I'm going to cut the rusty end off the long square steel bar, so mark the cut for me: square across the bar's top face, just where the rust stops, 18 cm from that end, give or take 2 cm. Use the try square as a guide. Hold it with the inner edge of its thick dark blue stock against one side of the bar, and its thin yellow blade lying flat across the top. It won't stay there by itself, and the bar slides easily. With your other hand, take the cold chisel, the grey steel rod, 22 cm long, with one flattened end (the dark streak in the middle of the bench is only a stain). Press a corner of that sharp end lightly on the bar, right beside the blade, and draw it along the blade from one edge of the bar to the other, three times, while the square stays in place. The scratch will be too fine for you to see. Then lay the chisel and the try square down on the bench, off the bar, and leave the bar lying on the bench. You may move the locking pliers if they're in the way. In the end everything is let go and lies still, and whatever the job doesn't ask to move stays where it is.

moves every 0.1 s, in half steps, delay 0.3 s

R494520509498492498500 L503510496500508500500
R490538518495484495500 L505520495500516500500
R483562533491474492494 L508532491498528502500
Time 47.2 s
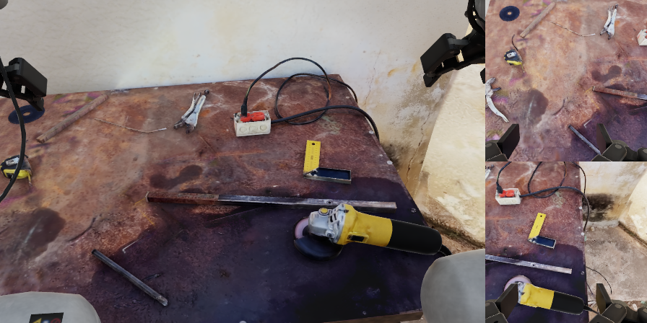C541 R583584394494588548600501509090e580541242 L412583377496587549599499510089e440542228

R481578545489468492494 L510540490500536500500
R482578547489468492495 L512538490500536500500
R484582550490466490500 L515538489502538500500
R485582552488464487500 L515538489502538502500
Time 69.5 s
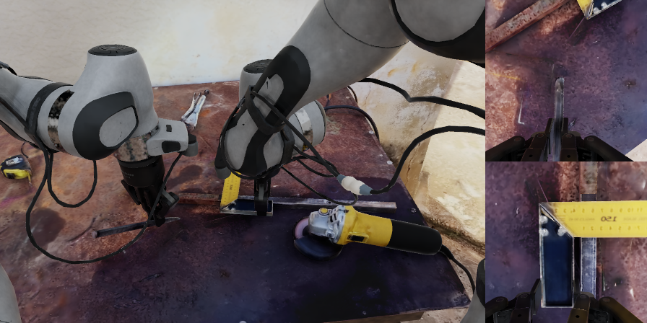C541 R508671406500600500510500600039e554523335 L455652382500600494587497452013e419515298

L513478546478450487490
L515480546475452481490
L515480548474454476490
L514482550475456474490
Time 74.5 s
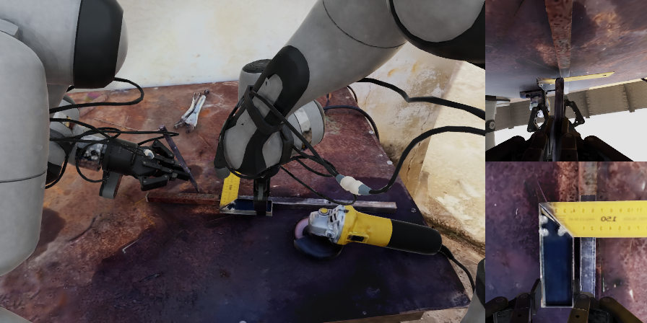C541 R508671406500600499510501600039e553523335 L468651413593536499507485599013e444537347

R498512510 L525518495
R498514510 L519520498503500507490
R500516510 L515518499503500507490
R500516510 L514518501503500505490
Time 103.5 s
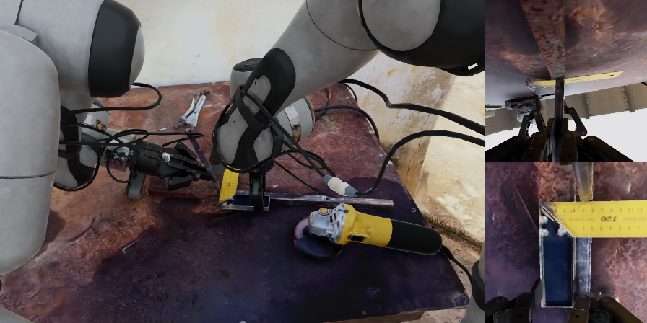C541 R506674412503600499511501599039e550527340 L479657420593536499507484598013e447541350

R506542473491504496490 L496500487
R506542473491504496490 L494492489
R506542473491504496490 L491484486
R506542473491504496490 L487478483
R506542473491504496490 L485478481
R506542473491504496490 L484476476
R506542473491504496490 L486480477
R506542473491504496490 L488482479
R506542473491504496490 L491484482
R506542473491504496490 L491486484
R506542473491504496490 L491486484
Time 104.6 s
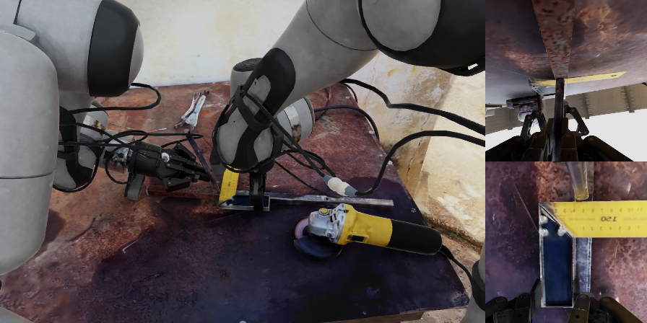C541 R506674412503600499511501599039e550527340 L478657419593536499507484599013e447541350

R506542473491504496490 L491486484
R506542473491504496490 L491486484
R506542473491504496490 L491486486
R506542473491504496490 L493486486
R506542473491504496490 L495486493
R506542473491504496490 L500484500
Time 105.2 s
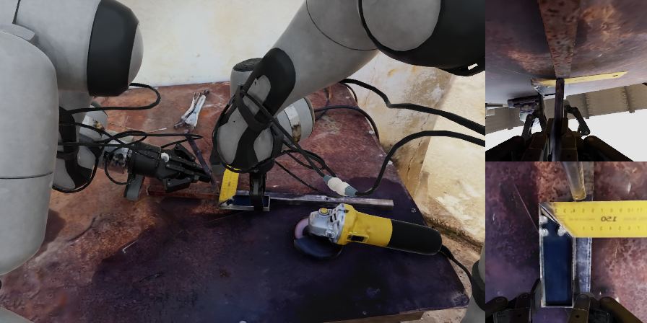C541 R506674412503600499511501599039e550527340 L478657418593536498507485599013e447540350

R506542473491504496490 L503484507
R506542473491504496490 L504486509
R506542473491504496490 L503490507
R506542473491504496490 L501496504
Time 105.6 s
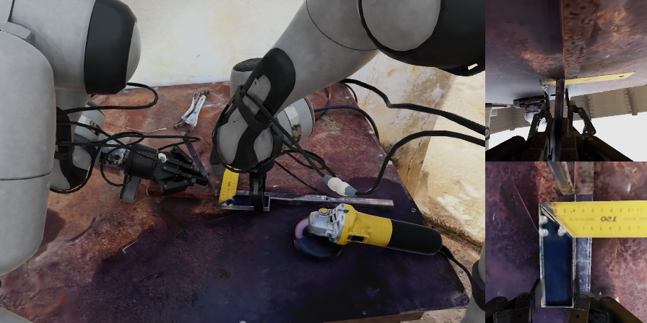C541 R506674412503600499511501599039e550527340 L477656416593537498508485599013e446539349

R506542473491504496490
R506542473491504496490
R506542473491504496490
R506542473491504496490 L500504508
